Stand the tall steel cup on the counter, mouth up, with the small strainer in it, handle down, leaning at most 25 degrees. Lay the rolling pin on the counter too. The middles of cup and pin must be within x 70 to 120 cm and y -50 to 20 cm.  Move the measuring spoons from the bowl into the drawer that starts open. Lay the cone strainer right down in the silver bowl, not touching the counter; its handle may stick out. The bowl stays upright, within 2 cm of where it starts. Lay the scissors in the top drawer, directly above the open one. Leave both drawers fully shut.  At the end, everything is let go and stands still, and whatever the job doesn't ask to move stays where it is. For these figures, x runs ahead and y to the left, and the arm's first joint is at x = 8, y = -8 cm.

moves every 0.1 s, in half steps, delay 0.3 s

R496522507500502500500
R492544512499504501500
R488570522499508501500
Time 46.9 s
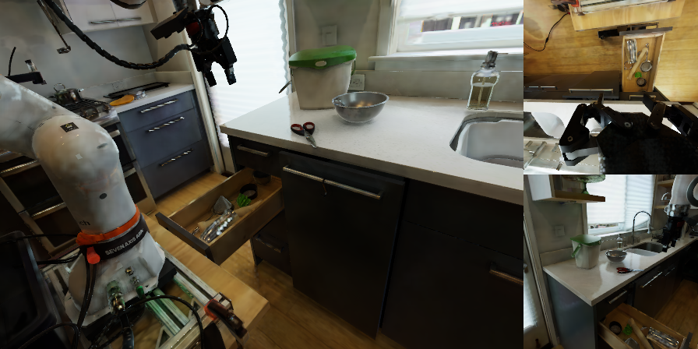C530 R469534427516599500431511571089e379462337

R484588529499510501500
R483592533500510500500
R481594535501510501493
R481594535501512501493
R481594535500512503495
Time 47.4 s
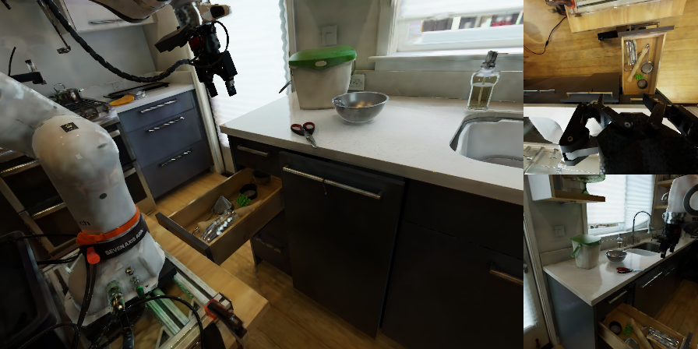C530 R467545430515599497433512573089e381461340

R481596535500512503500
R481596535500512503500
R483596536501512501500
R483596536501512501494
R483598533500512503494
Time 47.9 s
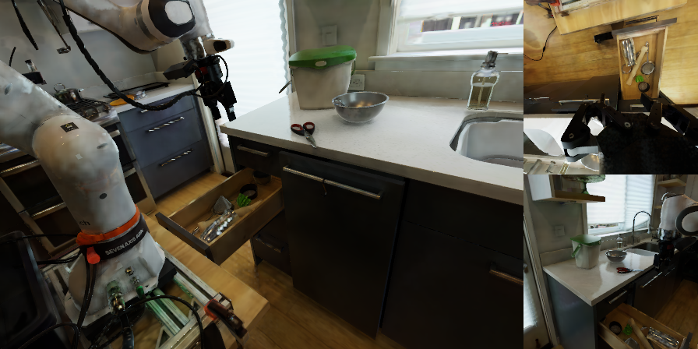C530 R464563434514599495437513577082e387458348

R484598532500512503495
R487598532500512503500
R490598531499514501500
R493598531499512501500
R494598530499512499494
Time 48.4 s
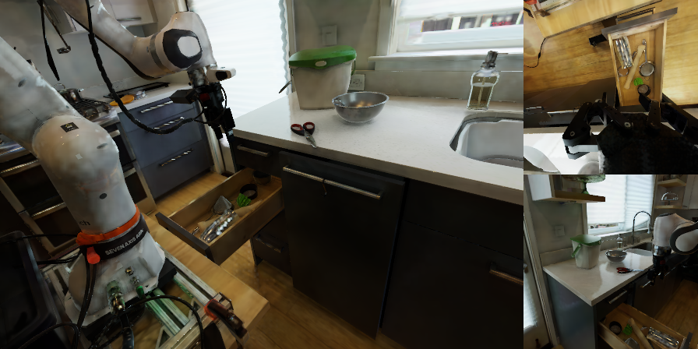C530 R459580440511599494442511581076e395455359

R495598531499512499494
R494598533497512500500
R494598536499512501500
R496598540499512501500
R497598541500512503500
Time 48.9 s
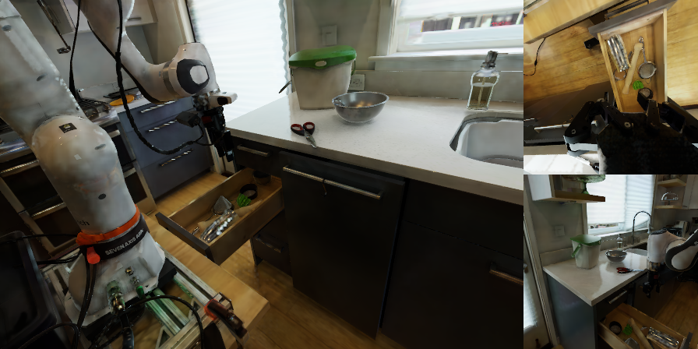C530 R456598444510599491448513584069e407456372

R496600543500512503491
R493600543500512503491
R494602541500512503493
R496598540500510503500
R497588538499510501500
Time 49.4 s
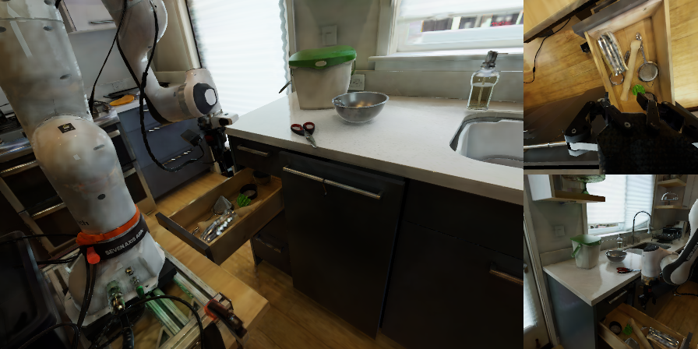C530 R452615448508599489453513587060e421461386

R498576534499508501500
R501562531500508500500
R504548528
R508532521
R508524518
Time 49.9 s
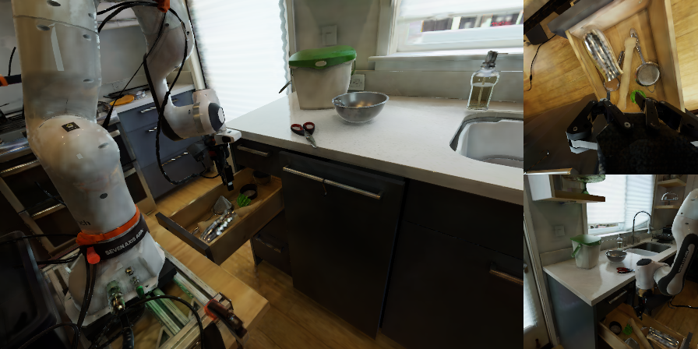C530 R450630453505599487458513590060e432469398

R509520517
R508520515501502496500
R506520514
R505522515
R505522515501504499500
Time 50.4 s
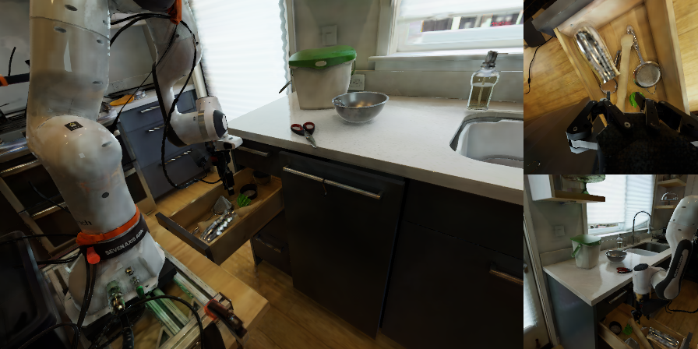C530 R449635454504599487459514590060e435474403

R506518514
R509512511
R510506510
R510502510
R510500510
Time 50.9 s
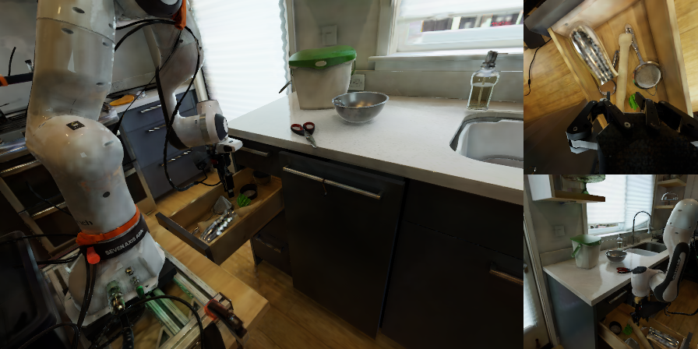C530 R449639455504599486460514591060e436476405

R509500508
R507502507
R504502504
hold
hold
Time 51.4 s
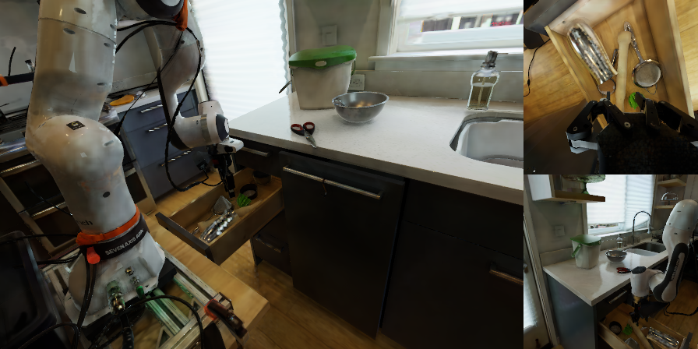C530 R450639456504599487461514591060e436477405

hold
hold
hold
R503520503
R504542504
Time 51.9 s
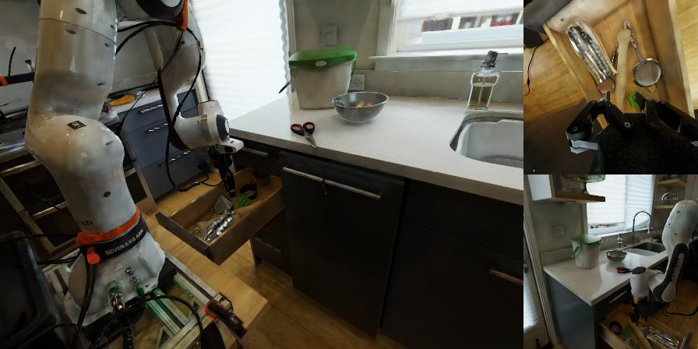C530 R450639457505599487461514591060e436478407

R506570508500500500489
R507588510500500500489
R506576511500500500492
R506572508
R506562508
R506544505
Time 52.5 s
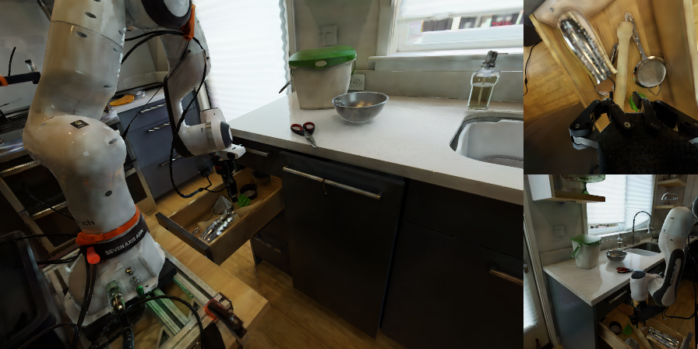C530 R451649457505599488461514591049e438483412

R504540504
R503536503
R503532500
R501528501
R501524501
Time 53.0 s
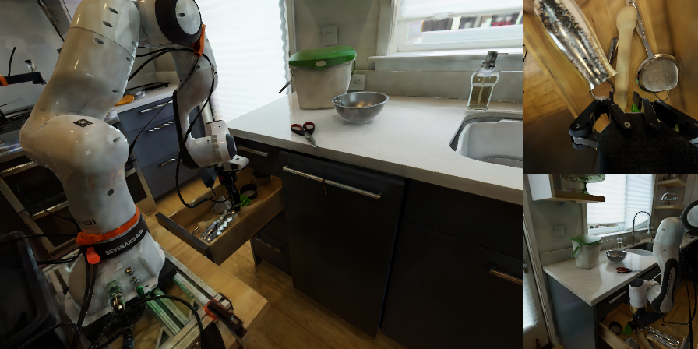C530 R452658457505599487461514591050e440491418

R501522501
R501520501
R500520500
R500520500
R500516500
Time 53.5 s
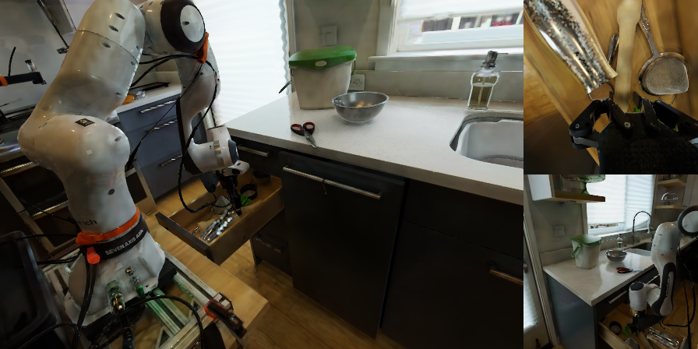C530 R452662457505599487461514591050e440495421

R501510501
R500504503
hold
hold
hold
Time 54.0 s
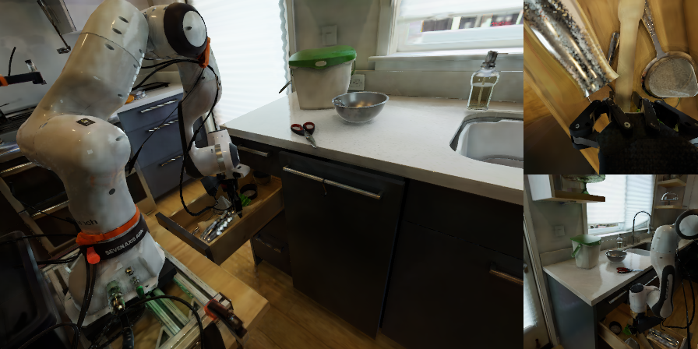C530 R452665456505599487461514591050e440498422

hold
R500500500500500500460
R500500500500500500460
R500500500500500500460
R500500500500500500464
R500500500500500500464
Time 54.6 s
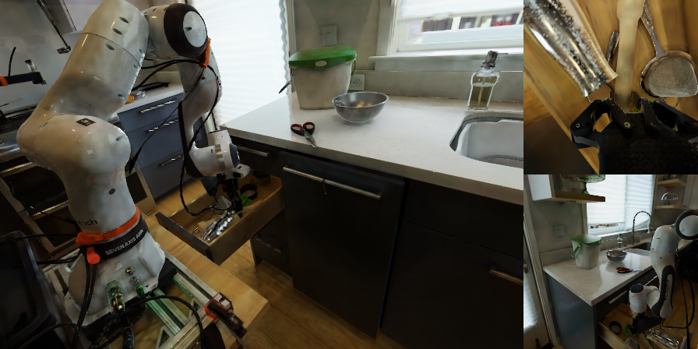C530 R452665457506599488461514591037e440498422

R500500500500500500464
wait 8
R497484506
R495468512
R495436512
R495406509
R494380500
R495364485
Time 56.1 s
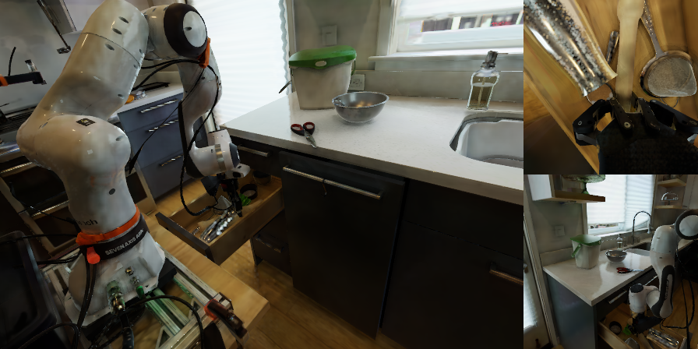C530 R452664458506599489461513591036e440495421

R492348473494498503490
R487340466494496503490
R483328462496494504490
R479320461496492504490
R483362460496494504490
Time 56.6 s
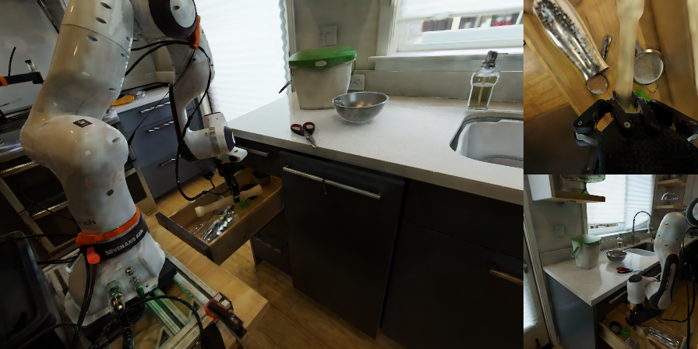C530 R452646463506599491461511592036e436483412

R483360457496492502490
R481358455497492503490
R479342458496490504490
R480328460497490503490
R483320465499490501490
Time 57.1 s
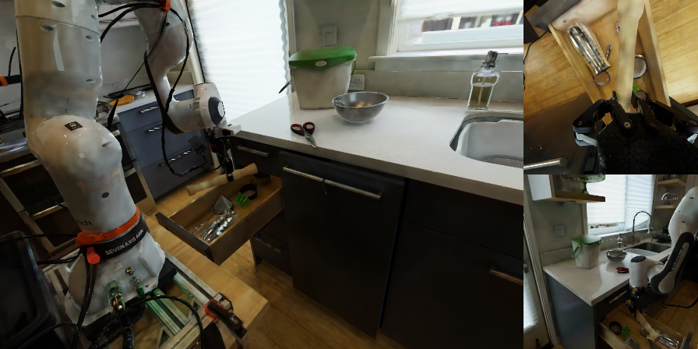C530 R450621463505600493459509591036e427467395

R485320472500490503490
R493328490500488503490
R502338510502488504490
R516358545500488506490
R525378573502488507490
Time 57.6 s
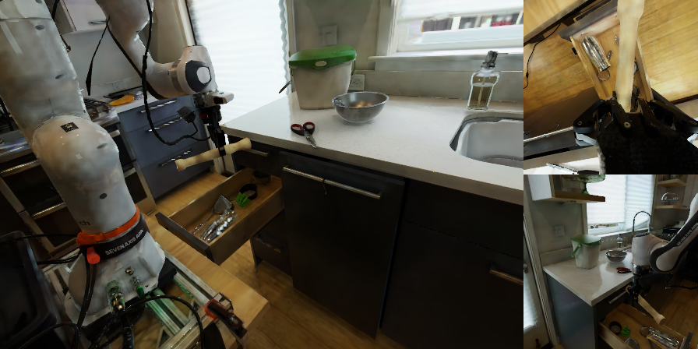C530 R449591463505600495456507590036e412457379

R531416584500490511490
R536448585499490513490
R540472583496490513490
R532488563495492512490
R536496564493492510490
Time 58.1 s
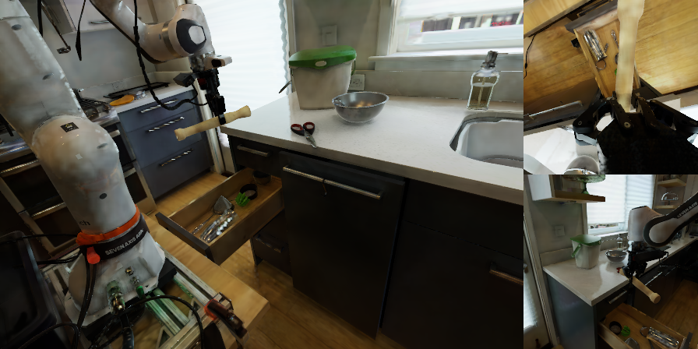C530 R454569475507600500453503588036e407456375

R538498568495492509490
R544496576496492507490
R533496561496492507490
R536498564496494507490
R538500568496494507490
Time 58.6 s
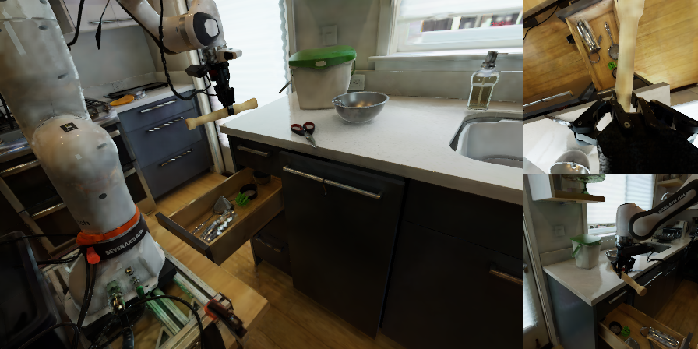C530 R461568489504600501451501587036e417460384

R542498578495494506490
R532498563495494506490
R532500568495494506490
R532500574496494507490
R535498582496494507490
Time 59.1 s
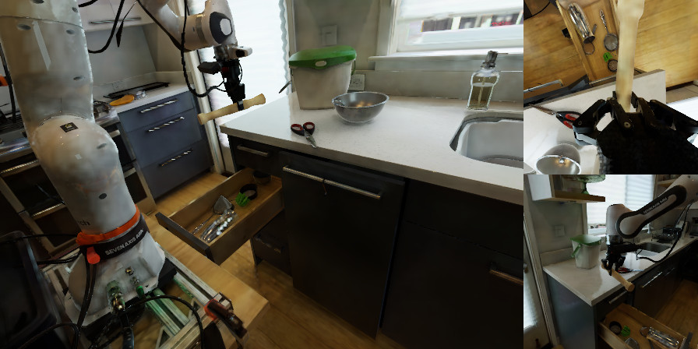C530 R469568501504600502449500586036e426465393

R529498565495496506490
R532506568495496506490
R534512572495496506490
R537514581496496507490
R529512565496496507490
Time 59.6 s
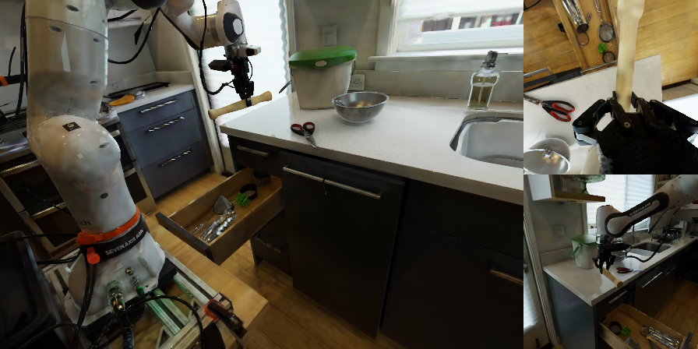C530 R476570514503600502448500585036e433474403

R528520564497496506490
R526522557496494504490
R525522553496494504490
R522520547496494504490
R517514540496494504490
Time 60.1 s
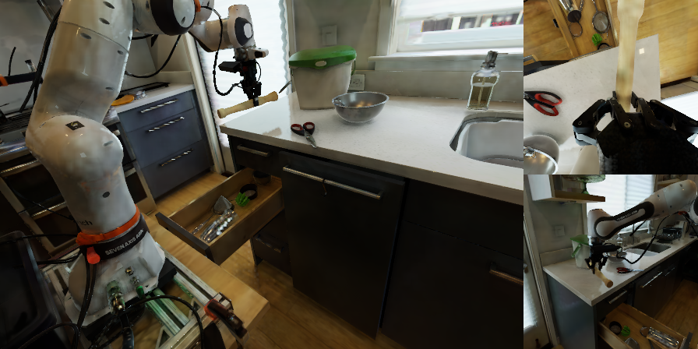C530 R482574526502600503448499585036e439485413

R511506526496494504490
R508502521496494504490
R508500515496492504490
R506498514496492504490
R506500511496492504490
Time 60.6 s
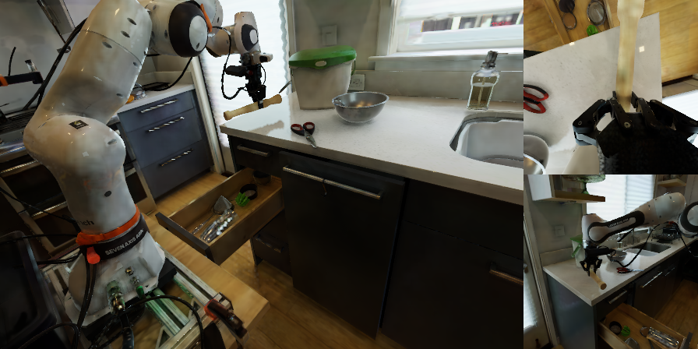C530 R485579533502600502449499586036e441496420

R506502511496492504490
R505502510496492504490
R503500508496492504490
R502496504496494504490
R500494500496494504490
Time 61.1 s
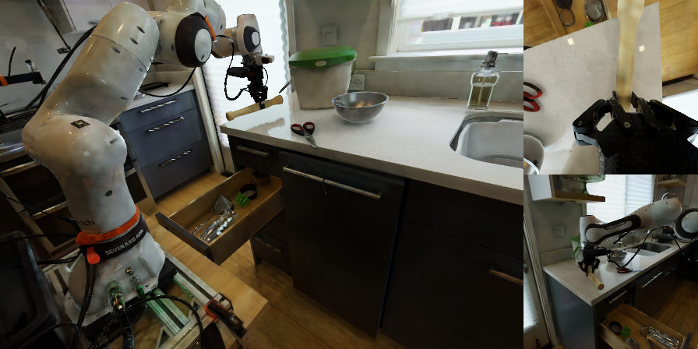C530 R487581536502600502448499586036e441501423

R498490496496492504490
R498490493496492504490
R497488492496492504490
R497488492496492504490
R497490494499494504490
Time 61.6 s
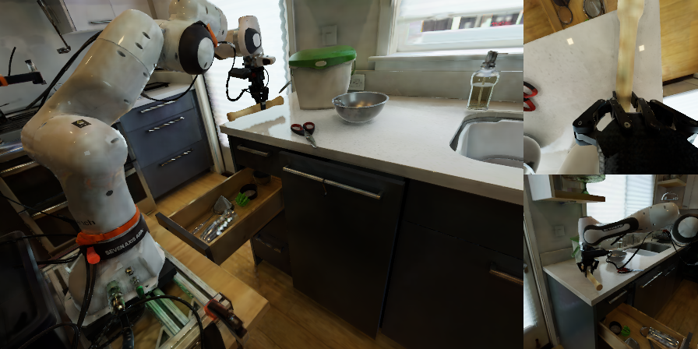C530 R487582538502600502449499586036e441505425

R497494497
R496498499
R493502499
R494502500
hold
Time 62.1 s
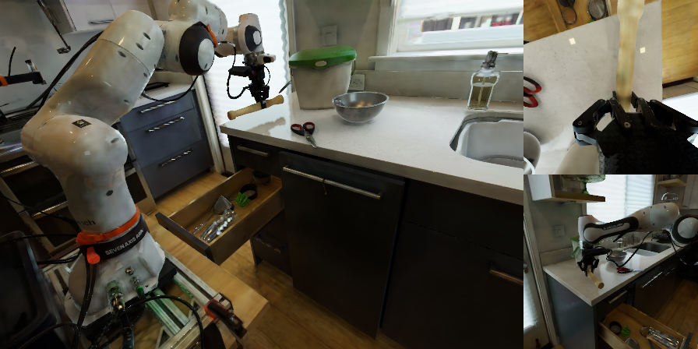C530 R488580536501600500446501584036e441505425

hold
hold
hold
R501512499
R501524499
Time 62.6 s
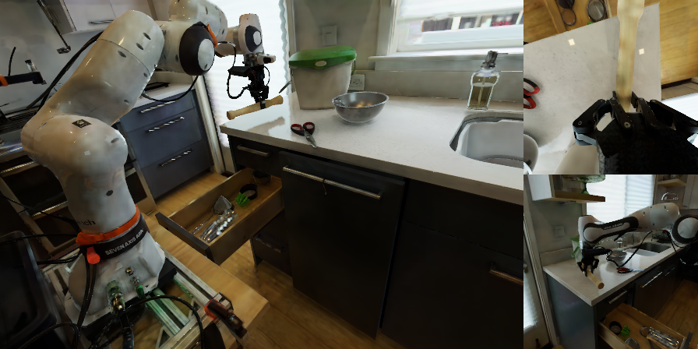C530 R487581537500600501446499584036e441506426

R501530499
R501532499
R501528501
R502526504
R503518506
R503518506
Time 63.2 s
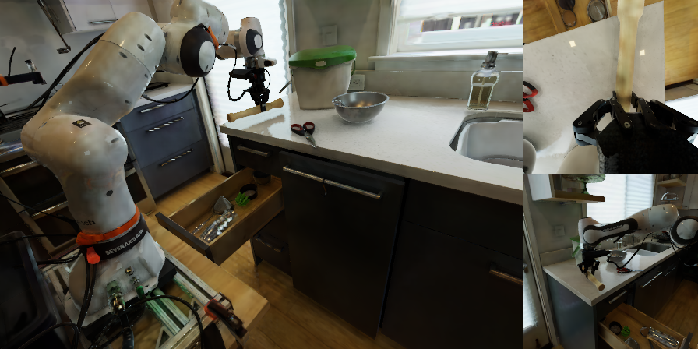C530 R487585536499600499446500584036e442506426

R503520506
R503520506
R503516506
R502512504
R502512504
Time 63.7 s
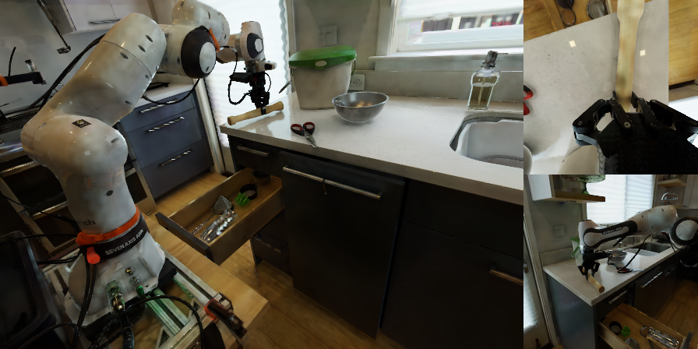C530 R487587536499600499446500584036e442507426

R502512504
R502512504
R501510501
R500508500
R500508497
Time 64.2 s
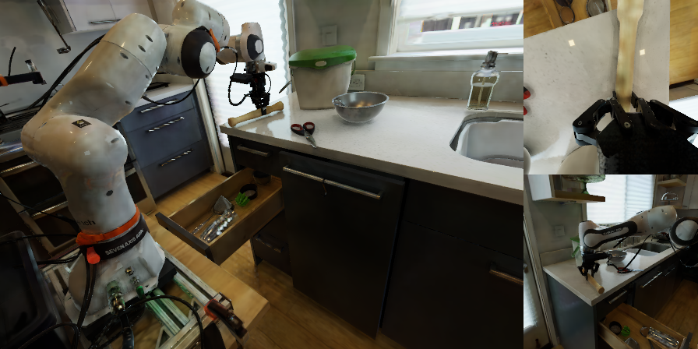C530 R487588536500600500446500584036e442507426

R498508496
R498508496500500500520
R498508496499500501520
R498508496497500500520
R499504499500502500513
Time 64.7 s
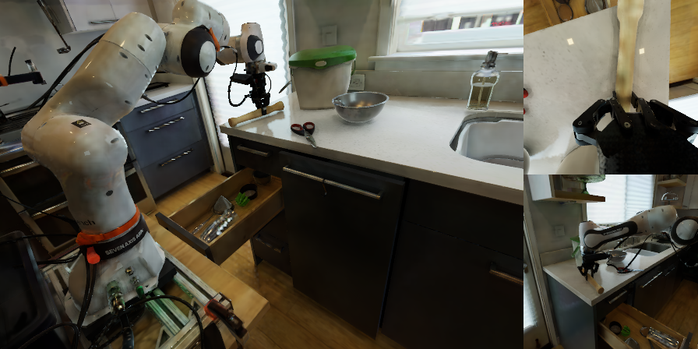C530 R487588537500600501446499584036e442507426

R500496503
R500494503
R500492500
R500492500
R500492500
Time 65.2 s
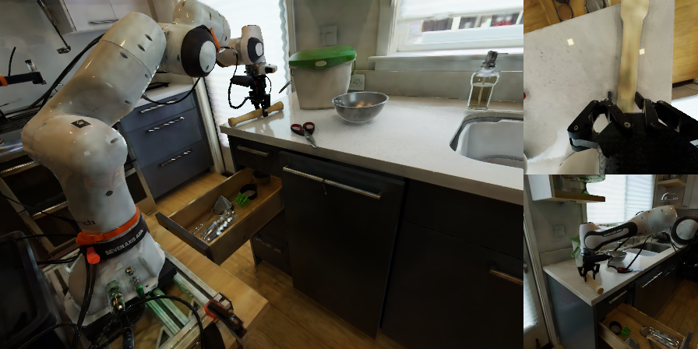C530 R487590536500600501446499584056e442506425

R500492500
R500494500
hold
R497474497
R494452495
R485412484497498500500
R478382471494498500500
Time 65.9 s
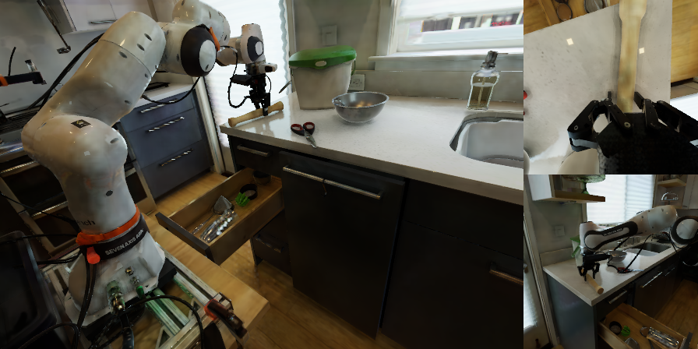C530 R487588537500600502446499584056e442505425

R461390448492496503500
R449412431489496503500
R442438413489494503500
R438470399486494503507
R437488392485494502507
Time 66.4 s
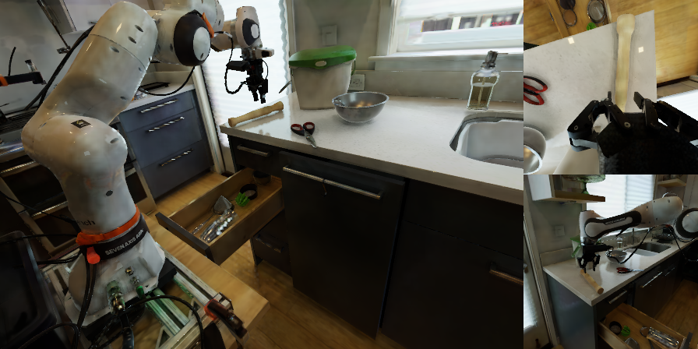C530 R485571534502600502446499584056e440497421

R435500391487494502506
R452504417492496500500
R452504420494496500500
R450504418494496500500
R443502411494496500500
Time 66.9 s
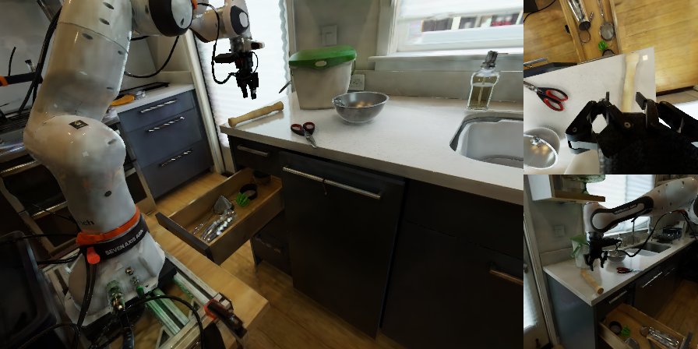C530 R476566519501600494443506582063e435482412

R455500431
R454498429496496499507
R452498425496494499507
R446500417496494499505
R458498436
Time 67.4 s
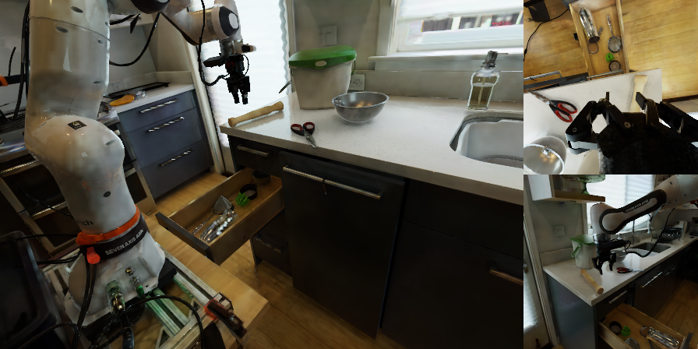C530 R468567506501599489441510580065e430472403

R458500434497494500500
R456504429497494500500
R452510422494492500500
R461508442497492500500
R462514440497490500512
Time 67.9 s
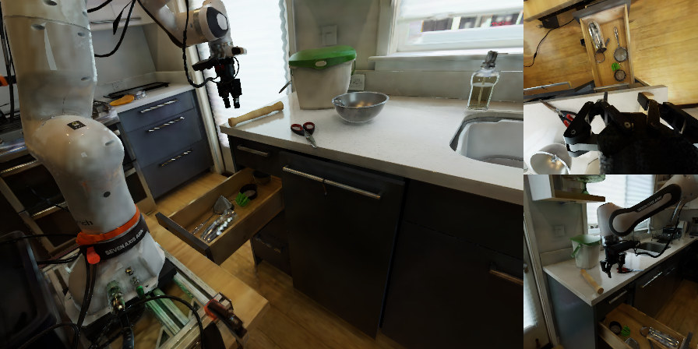C530 R460568493502599484440514579071e423465395

R462522440497490500512
R459530432494488500509
R468522449497490500500
R470530450497488500500
R473538450496488502500
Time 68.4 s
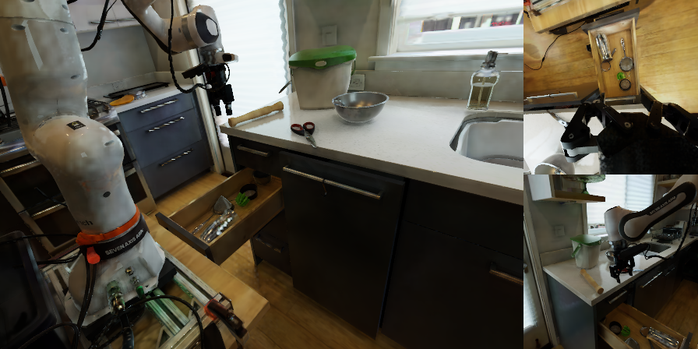C530 R453572480503598478439519577083e418461389

R470548444494486500500
R477536460494488500500
R482542464496486499500
R485548467494486497500
R486560462493484496500
